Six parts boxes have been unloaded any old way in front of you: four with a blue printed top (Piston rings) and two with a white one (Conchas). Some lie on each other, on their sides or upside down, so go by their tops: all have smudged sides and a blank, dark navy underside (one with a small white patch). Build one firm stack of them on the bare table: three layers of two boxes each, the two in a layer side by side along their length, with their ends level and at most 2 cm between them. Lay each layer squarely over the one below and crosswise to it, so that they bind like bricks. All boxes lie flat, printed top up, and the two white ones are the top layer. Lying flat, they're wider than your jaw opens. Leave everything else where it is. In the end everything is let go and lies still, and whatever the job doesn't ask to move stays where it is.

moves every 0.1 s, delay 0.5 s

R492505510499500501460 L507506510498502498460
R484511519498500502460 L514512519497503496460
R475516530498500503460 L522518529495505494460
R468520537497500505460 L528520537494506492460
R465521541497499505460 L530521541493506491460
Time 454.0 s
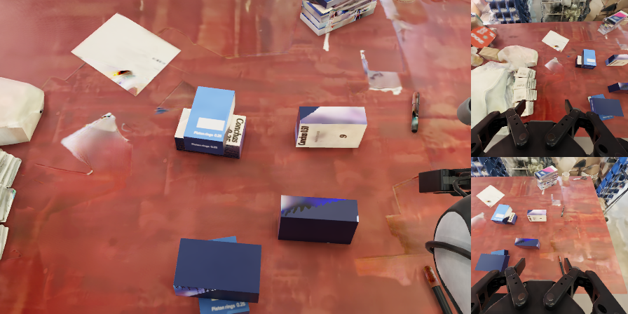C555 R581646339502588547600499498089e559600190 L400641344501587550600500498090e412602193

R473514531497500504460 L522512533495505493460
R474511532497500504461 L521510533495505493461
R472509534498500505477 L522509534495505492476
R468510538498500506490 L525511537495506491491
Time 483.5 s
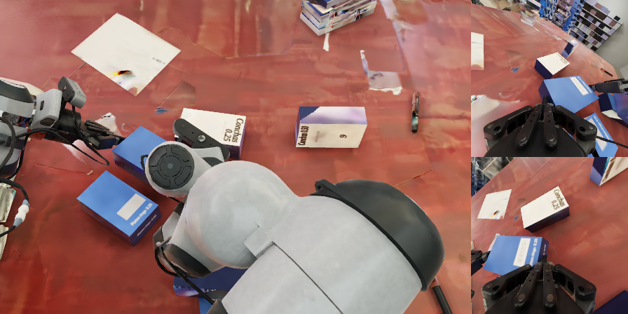C555 R472722392494586551584532456000e517597282 L437722416578561515546460421000e404603317

R466492510508494504500 L529509477501503494500
R466489512507494505500 L530507478500504495500
R467489512507494505500 L530508478500504495500
R479494506507494505500 L518507487500504495500
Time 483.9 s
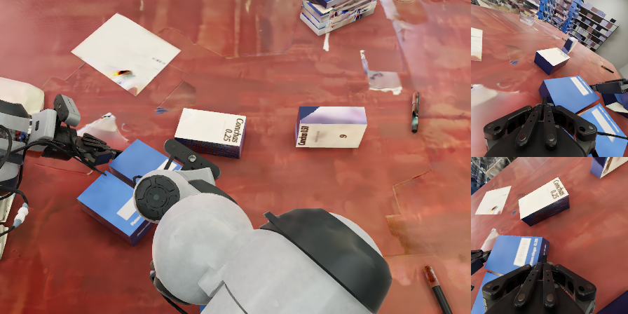C555 R468731387497584555585531457000e508602277 L434731411580558517545462419000e401605319

R491500500507494505500 L506507496500504495500
R500504495506494504500 L497507503500504495500
R510495489503497500500 L488498509501501497500
R518487482500500496500 L480490515503498501500
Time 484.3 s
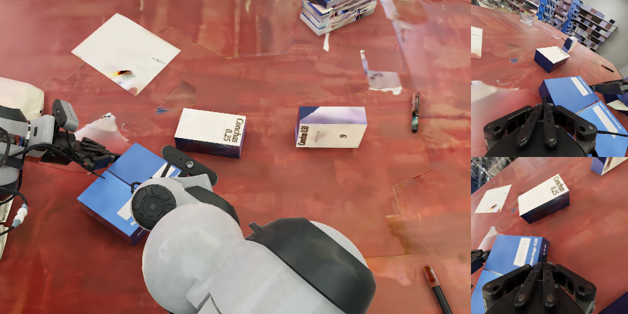C555 R468732386497583555585531458000e506604276 L434731410580557518545462419000e401606319

R514465482498500497500 L483472511502497503500
R508448481497499499500 L490456504500497503500
R510440473491495505500 L502447486493496507500
R516438466485491510500 L510445470487494510500
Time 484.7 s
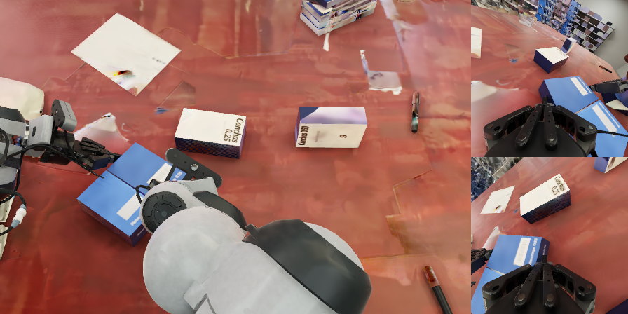C555 R470732386493581558585535461000e506604275 L433731411582555516542461418000e400606319

R521453462482488513500 L517456455482493513500
R518460467485488513500 L515474460486494511500
R515465473488488512500 L515484458486493512500
R511471475491489510500 L507497469490495509500
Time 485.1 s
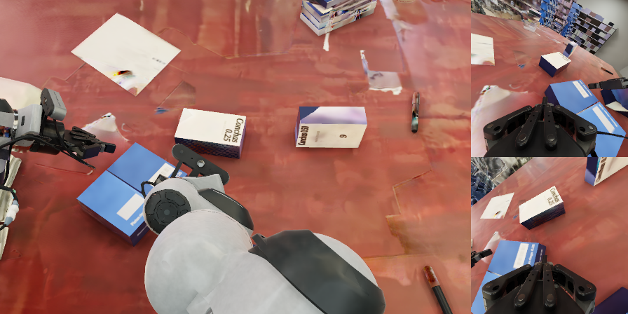C555 R473725386496581559585534459000e510600272 L429724415581556519545463419000e399604317

R510479474490489509500 L508499465487494510500
R507485476492490508500 L504501474491495508500
R512484475489489510500 L508497469488494510500
R517483472486489511500 L512494463484493511500
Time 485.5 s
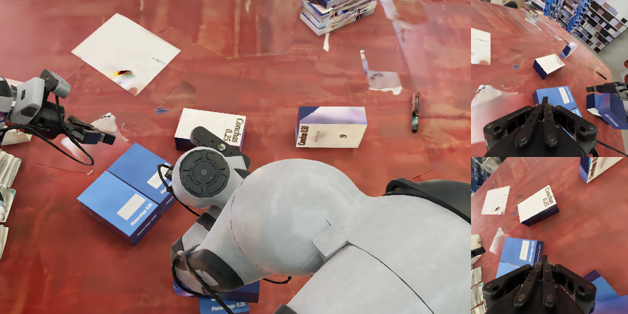C555 R479714379485588544583536457000e532585277 L433709408575565513552455428000e405592307

R521480469484487513500 L516491456481492513500
R522476471483488515500 L518490453479491513500
R522475472482488515500 L519490451479491513500
R521477473482489515500 L519491450478491512500
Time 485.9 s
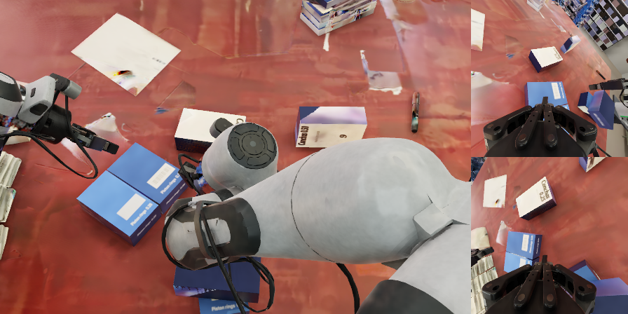C555 R484709373471591531581540457000e548579276 L436708399568573507560450437000e409587300

R521480474481490514500 L518492449477491511500
R521482476481490514500 L518492450477491510500
R521484477481490514500 L518493451477491509500
R521486479480491513500 L519494452477491509500
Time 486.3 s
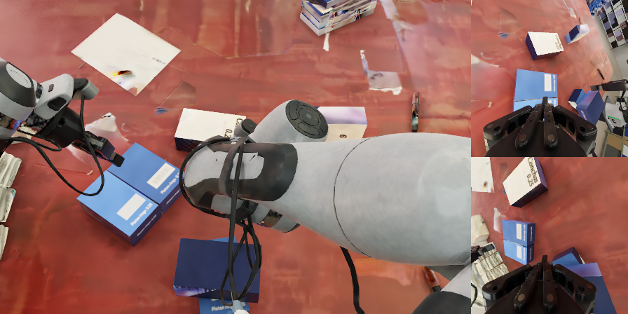C555 R492706363456590507579542456000e554577272 L442705388558581494570446454000e412583294

R522489480480491512500 L520494452477491508500
R523494481479491511500 L521495452476492508500
R525498482478490510500 L521495452476492507500
R528501481477490508500 L522495453476492507500
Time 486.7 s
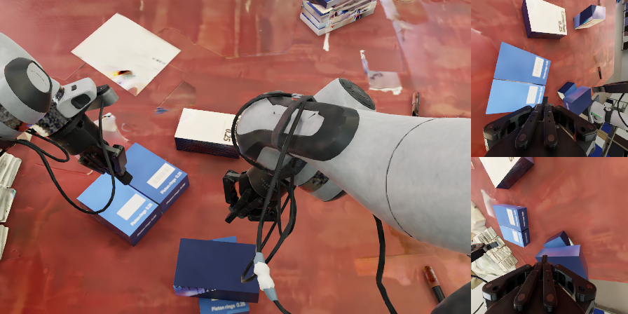C555 R498702354446583486577542452000e558576270 L447703376552583480578444473000e414581289

R529502481477489507500 L522496454476492506500
R528504483478490506500 L521499457477493505500
R525505485481491505500 L520501462480494504500
R522506488484492503500 L519504469483494503500
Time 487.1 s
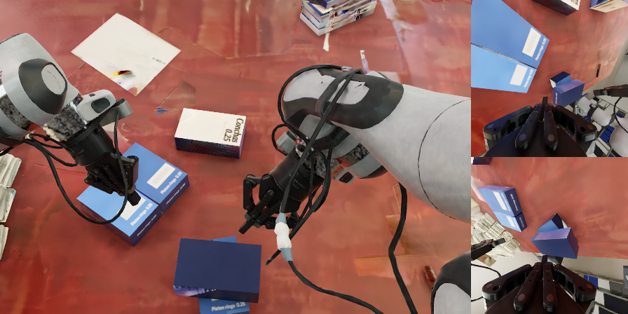C555 R504696345436568465574541446000e561577275 L453701362548579463584446495000e415580288

R517506493490493501500 L516504480489495501500
R514510495492493500500 L515506485491496500500
R513512495494494500500 L515506488493496499500
R513514495494494500500 L516507489493496498500
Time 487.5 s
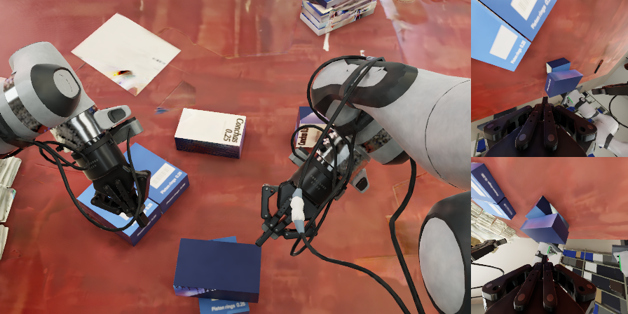C555 R512694337433549444574533441000e563581286 L459698348547570446587454517000e417580288

R513514496495495500500 L517507490494496498500
R514514497495495500500 L516507491495496497500
R514513497496495500500 L516506492495496497500
R514513497496495500500 L516505492495496498500
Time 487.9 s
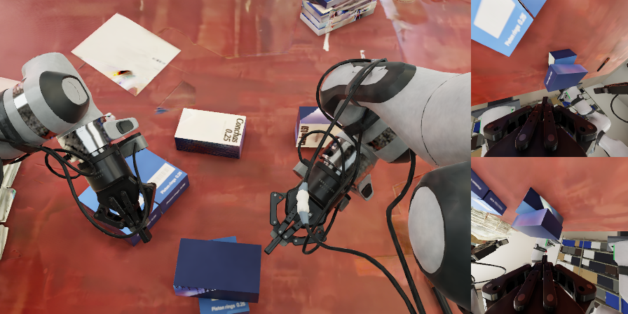C555 R514696335433541438574530440000e563585292 L461699342546566440588459523000e417581289

R513513497497494500500 L516505492495496498500
R512510498498495500500 L515504494497496498500
R511508500499495500500 L514503496498497497500
R510506500500495499500 L512502498499497497500
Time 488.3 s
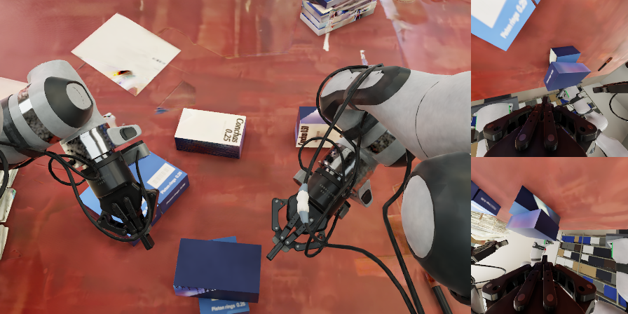C555 R516699333434537435575526439000e564587296 L462701339547562437588461527000e418582291

R510504500501495499500 L512502499499497497500
R509504500501495499500 L512502499499497497500
R509504500501495499500 L512502499499497497500
R507503500501496500500 L509502498
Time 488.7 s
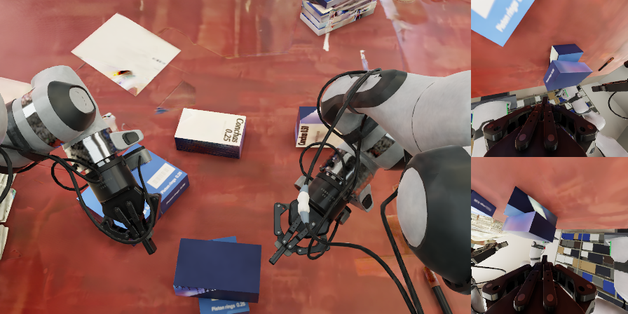C555 R517701332434534433575524438000e564589299 L463701338547560436588463530000e418582292

R504503501 L506503499
R502503500 L503502500
L501502501
L500501502
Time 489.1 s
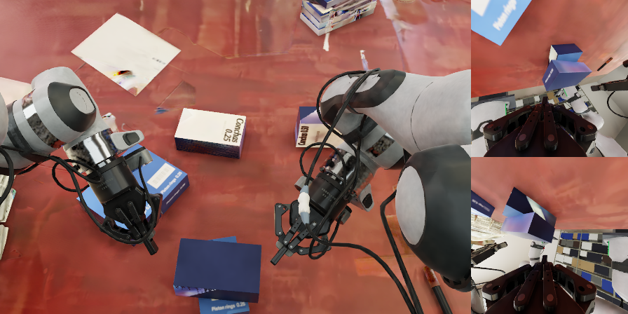C555 R518701332436535432576524440000e564590300 L465701338549559436587462532000e418583292

hold
hold
R499498500
hold
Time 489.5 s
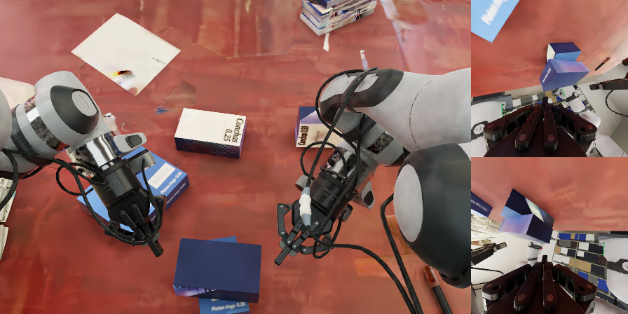C555 R519702333437535430578524442000e564590301 L466702337550558436586461533000e418583293

hold
hold
hold
hold
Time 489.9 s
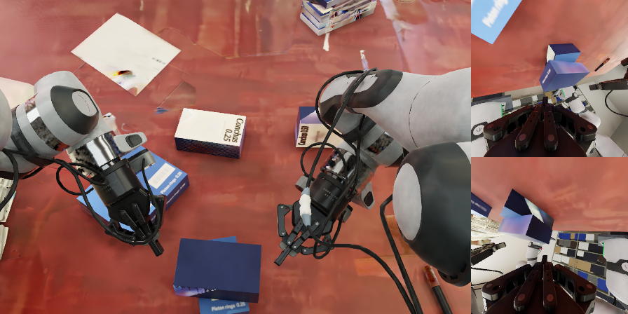C555 R519702333437535430578525442000e564591301 L466702338550558436586461533000e418583293

R500513500 L499514501
R500527501 L499528502
R501541503 L500541503500501500500
R501553504 L501549504
R500544504 L502539503
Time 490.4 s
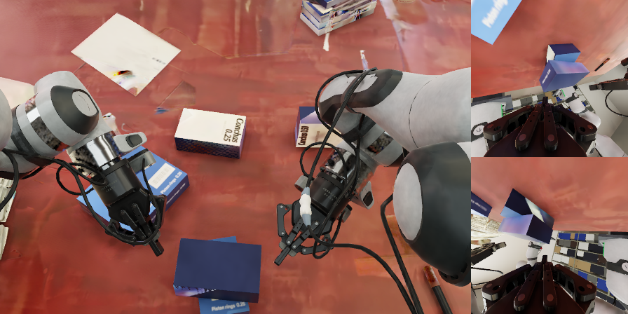C555 R519702333437534430578525442000e564591301 L466702338550558436586461533000e418583293

R497537505 L505530504
R493529507 L509522506
R488521508 L514513507
R484515508 L518508506
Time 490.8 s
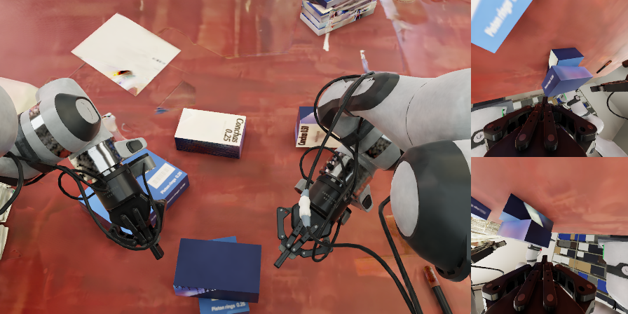C555 R519709333437535431578525442000e564593304 L466711338550560437586461532000e419585296

R478509508501503500500 L523503504500500498500
R474505508501504500500 L526500503
R470503509500506500500 L528497503499498498500
R468502509500507500500 L529496502499497497500
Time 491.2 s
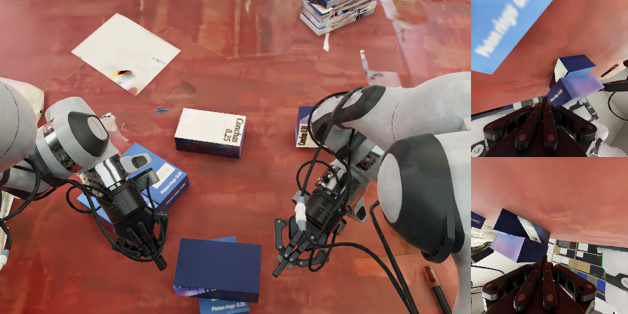C555 R519718333438534429578524443000e563598310 L467719337550559437586461532000e421589302

R471492508500507500500 L526486502499497498500
R471483508500507500500 L525477502499498498500
R479463506504508500500 L532457499503498496500
R487444503509508500500 L540438497507497495500
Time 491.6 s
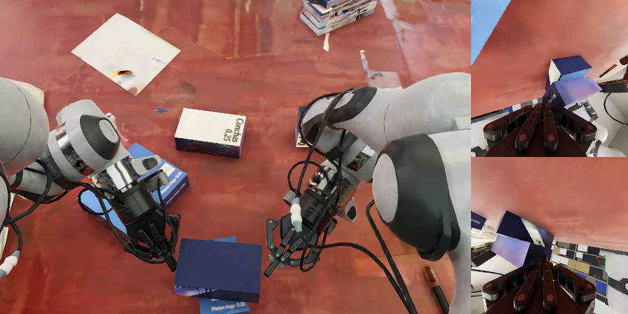C555 R515718333438534429578526443000e563600311 L472720337551559437586460532000e422589303

R500443497515509500500 L552437492513497493500
R497454493513508500500 L548448487511497494500
R502465488517508500500 L553460481514498494500
R505479485520507501500 L556472479516498492500
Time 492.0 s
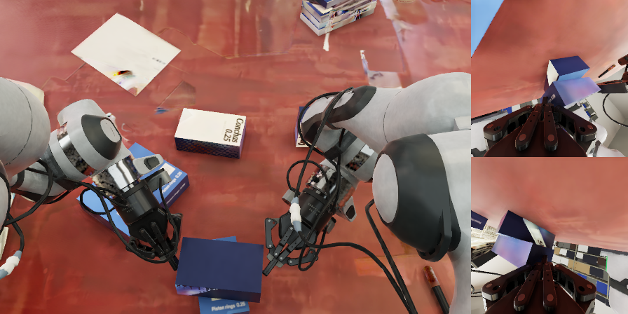C555 R515717335438535430578526443000e563597308 L473719338552559438585459532000e422588300

R510487485523507501500 L562478479519498491500
R514490484525507502500 L565481479521499489500
R514490484526507502500 L566480479522500489500
R515491484526507502500 L566480480522501488500
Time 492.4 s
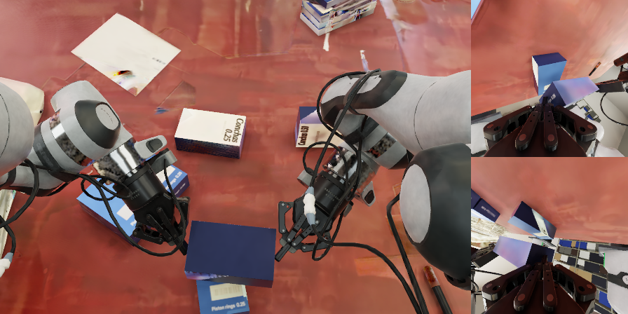C555 R521705336436543437576531444000e565589298 L479707341555565447583452527000e421582291

R514492485526507502500 L567480481522502488500
R515494486526506502500 L568481482522503488500
R515496487526506502500 L569481482521503488500
R515497487526505502500 L570482483521504487500
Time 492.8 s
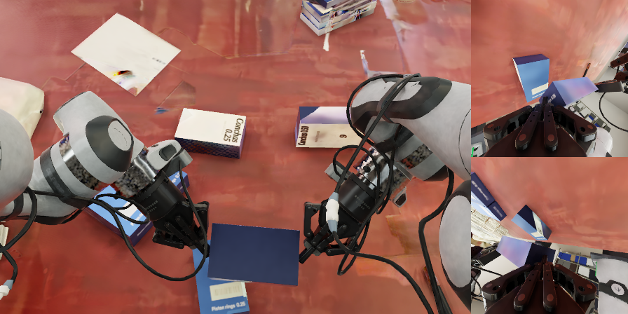C555 R533703334434558453575544450000e568579281 L492705338560572465579441516000e422577278

R515497487526504502500 L572482483521505487500
R515498488526504503500 L573482483521507486500
R515498489526504503500 L575483484521508486500
R515498490526504503500 L576486485521508486500
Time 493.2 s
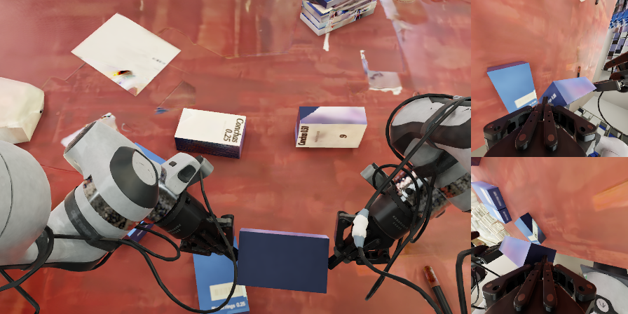C555 R546703332433569472573556461000e569575265 L504706337566574485574433500000e423575271

R514498492526504503500 L578489489521508486500
R514497494527504504500 L579492492521509486500
R513497496527504504500 L580493495521509486500
R512498497528504504500 L580494497521509486500
